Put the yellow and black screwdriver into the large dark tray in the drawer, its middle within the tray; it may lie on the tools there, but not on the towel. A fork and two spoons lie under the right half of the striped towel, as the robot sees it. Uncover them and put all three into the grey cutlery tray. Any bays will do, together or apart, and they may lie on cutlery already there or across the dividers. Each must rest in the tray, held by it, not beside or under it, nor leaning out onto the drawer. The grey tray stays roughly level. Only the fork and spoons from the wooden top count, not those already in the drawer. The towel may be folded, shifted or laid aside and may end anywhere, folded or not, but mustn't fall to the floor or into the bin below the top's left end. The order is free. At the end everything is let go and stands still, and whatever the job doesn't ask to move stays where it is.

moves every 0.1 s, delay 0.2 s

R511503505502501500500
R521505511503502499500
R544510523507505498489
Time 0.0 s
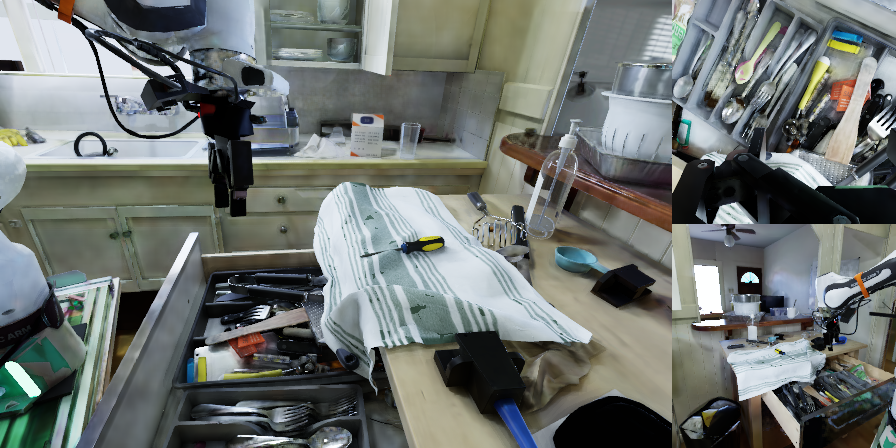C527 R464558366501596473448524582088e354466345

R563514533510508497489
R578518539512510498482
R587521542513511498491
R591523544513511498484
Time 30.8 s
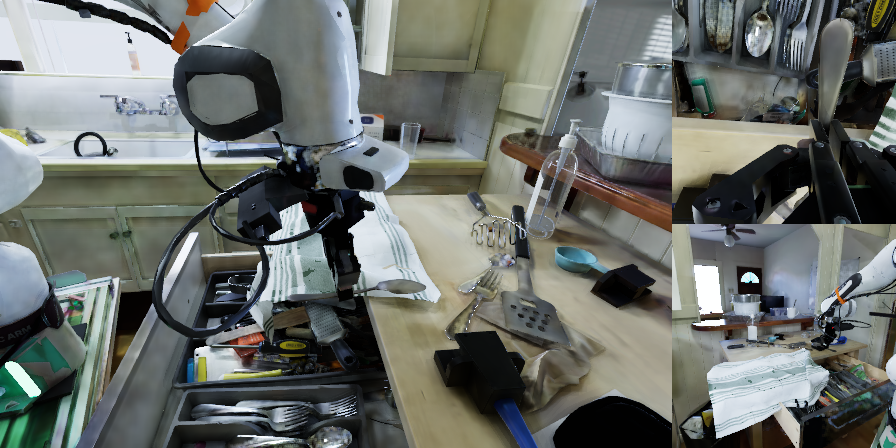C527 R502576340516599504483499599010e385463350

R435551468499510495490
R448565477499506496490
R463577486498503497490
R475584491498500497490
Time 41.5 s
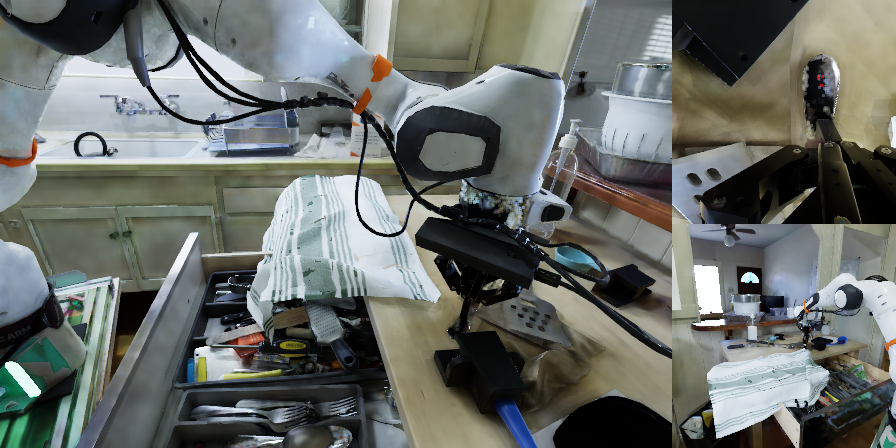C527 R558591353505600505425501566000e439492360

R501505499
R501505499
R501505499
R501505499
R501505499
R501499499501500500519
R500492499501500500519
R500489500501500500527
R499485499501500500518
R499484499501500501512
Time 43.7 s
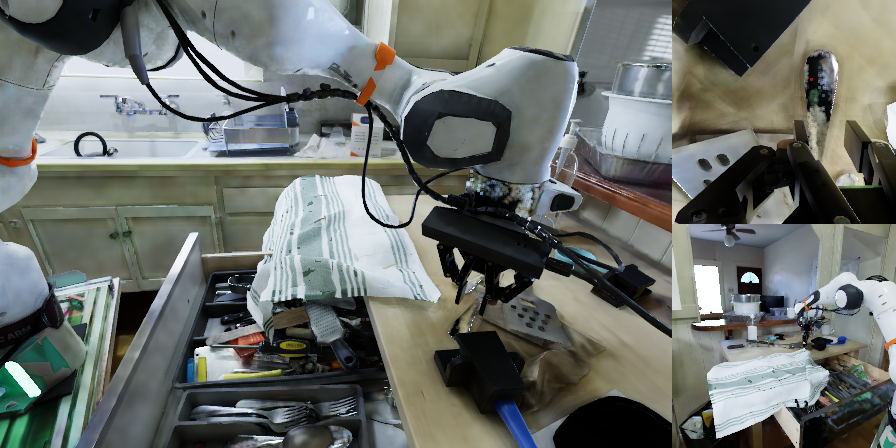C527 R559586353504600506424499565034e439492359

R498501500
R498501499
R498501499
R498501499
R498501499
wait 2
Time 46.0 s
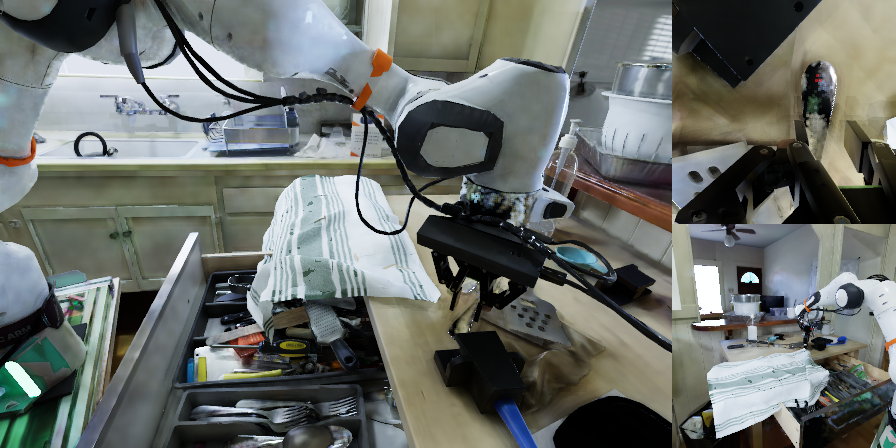C527 R557590352504600505423500564034e439492359

R507514499
R507515499
R507515499
R507515499
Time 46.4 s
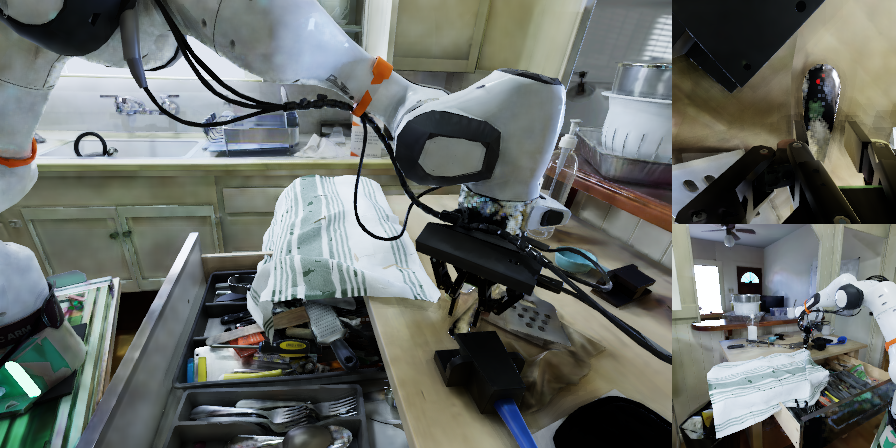C527 R557592352504600505423500564034e439492359

R507513499500499499466
R500500500500500500466
R500500500500500500469
R498501501500500501479
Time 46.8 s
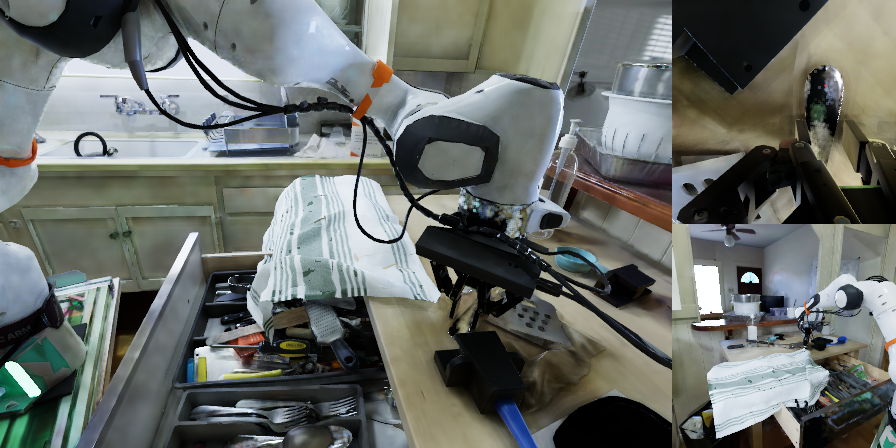C527 R558593352505600505423501564021e440492359

R498501501500500501480
R496489500500500501480
R494478499
R486454495
R478435492
R457437481501508501490
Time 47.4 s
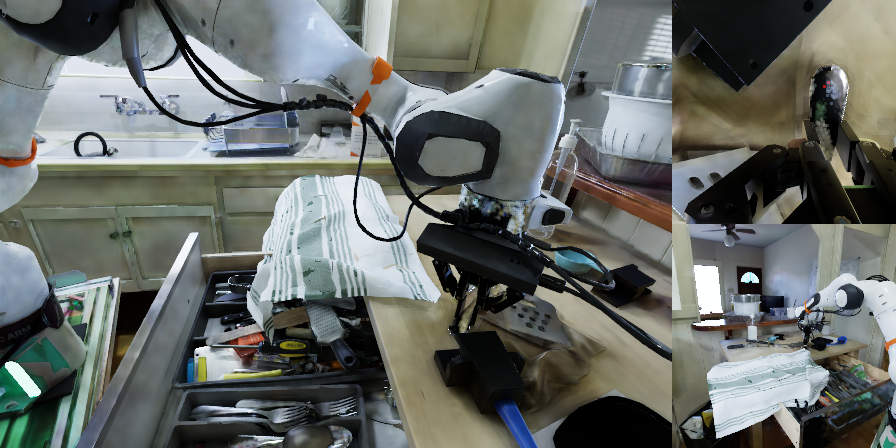C527 R557589352505600505422501563021e437490358

R438447471501516501490
R420471464501523502490
R409490462501526502490
R406502464501527501490
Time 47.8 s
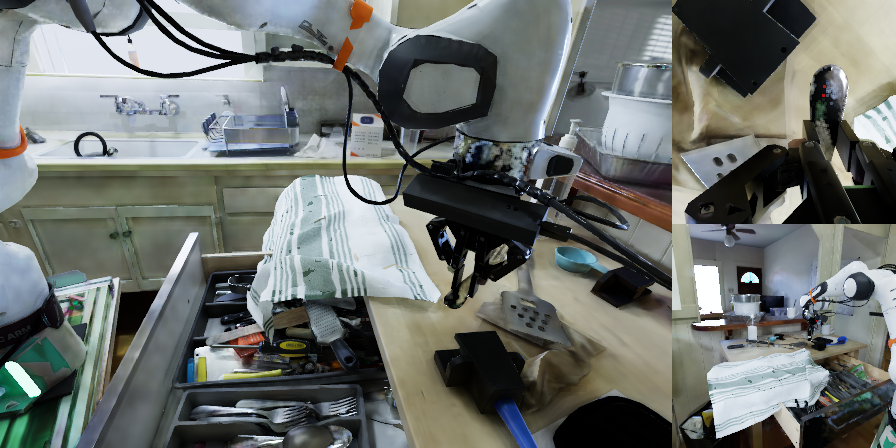C527 R546572344506600504429501570021e426480356

R406507465501528500490
R407507467501528499490
R409505467501528498490
R411504467501528498490
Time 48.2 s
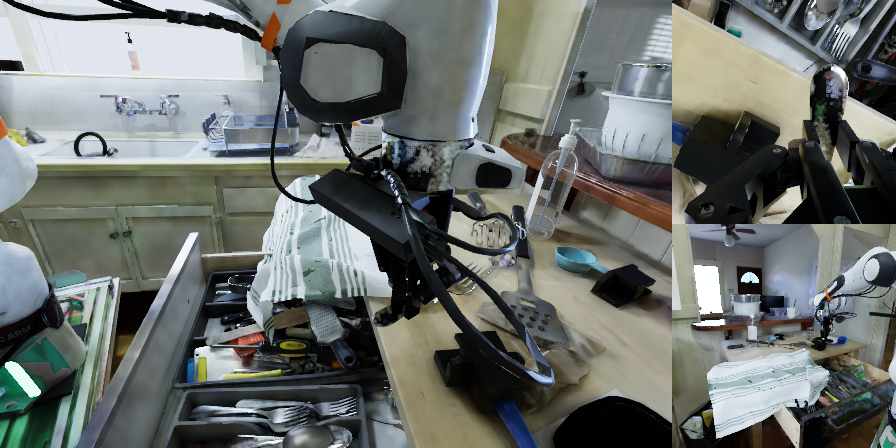C527 R521573331504600502449500586021e406469351

R413504466502529497490
R418514466502530497490
R423524466502530497490
R437544472501522497490
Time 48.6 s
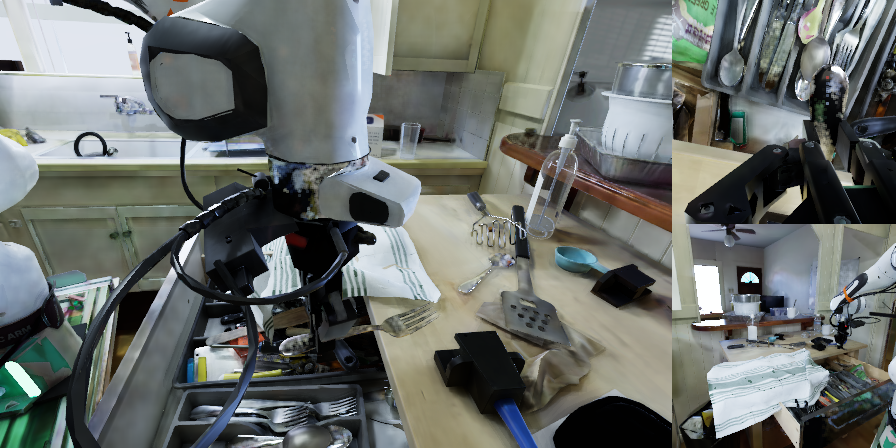C527 R495577320504600501474500596021e387464347

R450560477501515497490
R467574484501509498490
R479582486500506499490
R490583486500504499490
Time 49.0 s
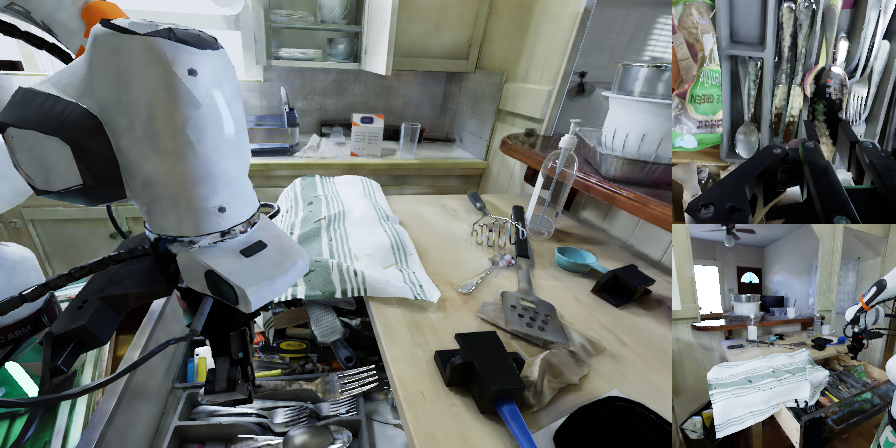C527 R476592314506600501490499599021e380463345

R497583485
R503575484
R507567482497502501490
R510551483496501502490
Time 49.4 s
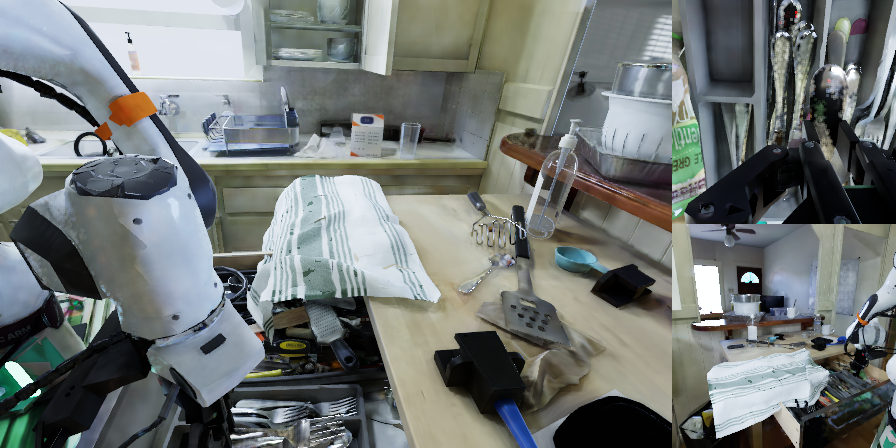C527 R471615314508600504492497600021e394466345

R513539484497501501490
R515525484
R515516484
R514508485499502499514
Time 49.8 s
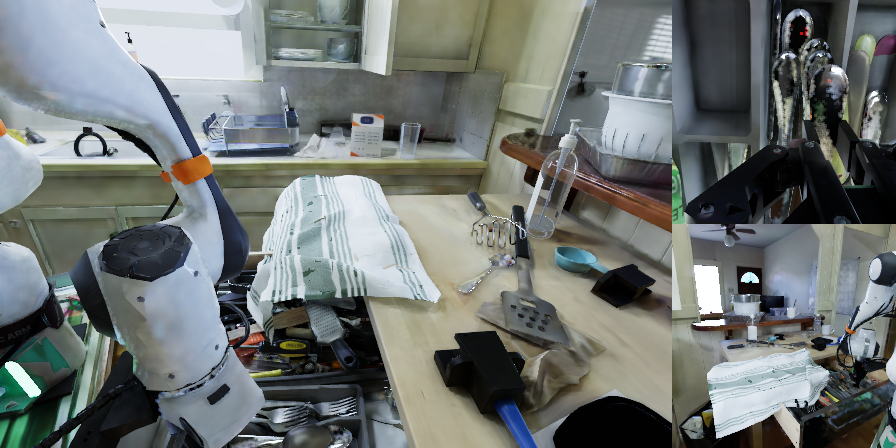C527 R470628314506600502491499600021e410470347

R514504487499502499506
R513502488499502498506
R512502489499502498500
R511503489499503499500
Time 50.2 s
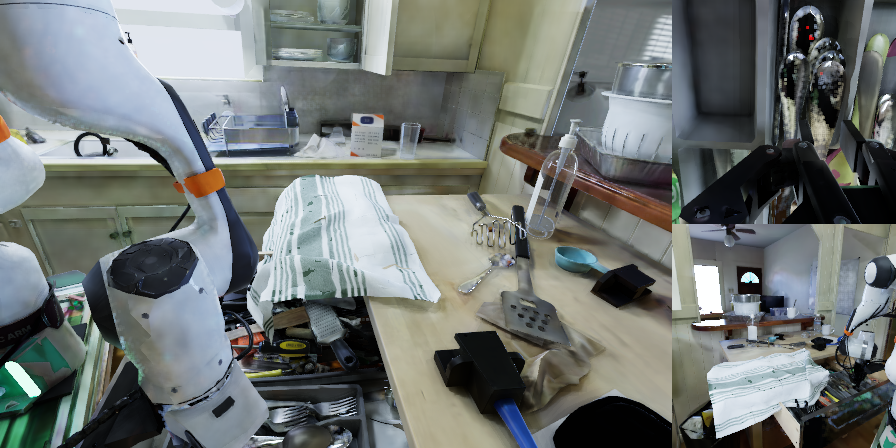C527 R470630313505600501491499600026e414472347

R510503491
R507503493
R503503496
R500501498
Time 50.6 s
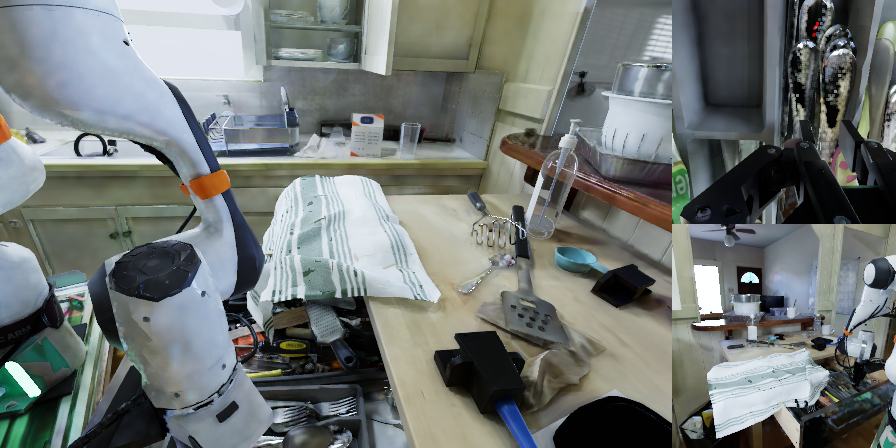C527 R473630311507600500493500600027e415473347

hold
R499498500
R499498501
R499498502
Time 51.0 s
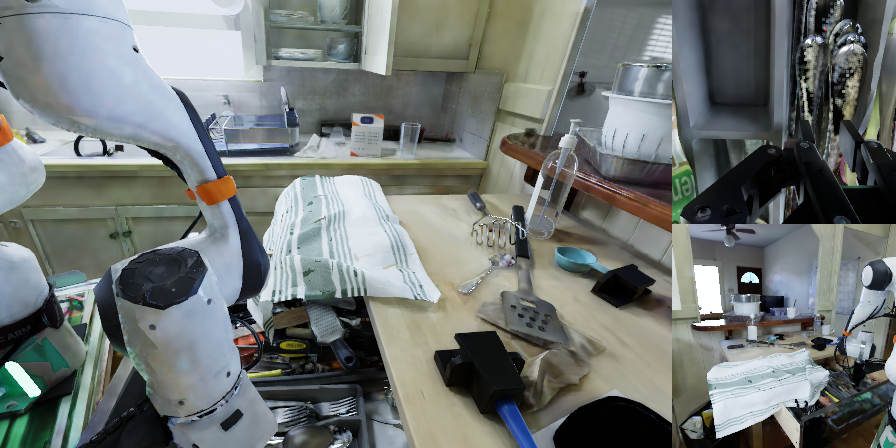C527 R473631310506600500494500600027e417473347

R499498503
R499498503
R499498503
R499498503
R499498503
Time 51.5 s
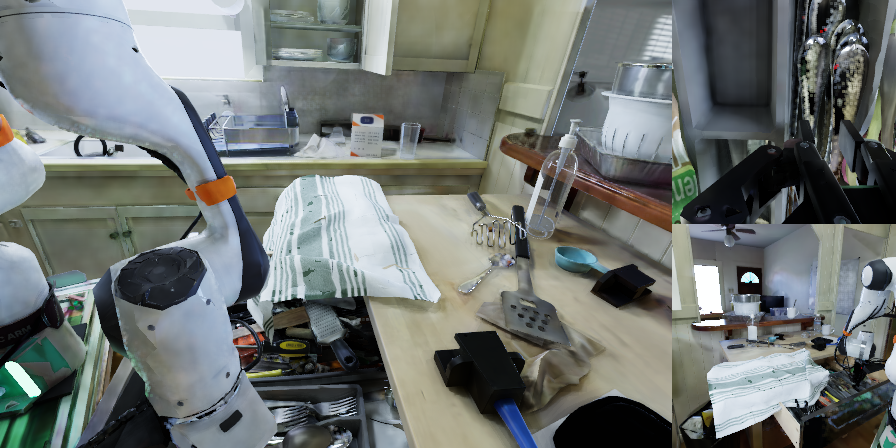C527 R473631310506600500493501600027e417473347

R499498502
R498499502
R498499502
R498499501
R498499501
